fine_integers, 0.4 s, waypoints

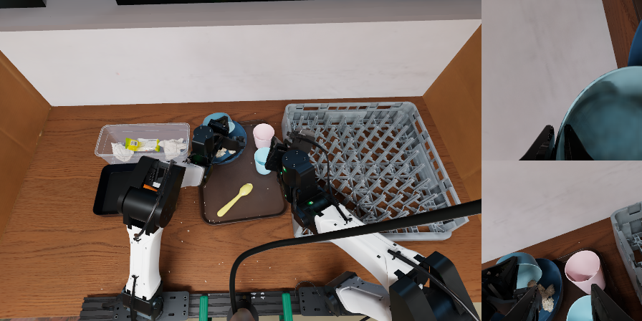R 391 -113 242, 96 10 -28, -3 -91 -41, 33. L 559 48 137, 93 -33 -15, -7 25 -97, 7. Camera -13 2 849, 50 -1 -87, -3 -100 -1
39122,-11335,24198,-22459,3908,-16546,3290,55925,4831,13697,-9234,16555,-12214,662

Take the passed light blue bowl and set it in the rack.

40107,-10091,24658,-22080,4325,-16536,3159,55208,4446,16213,-8216,15860,-12103,0
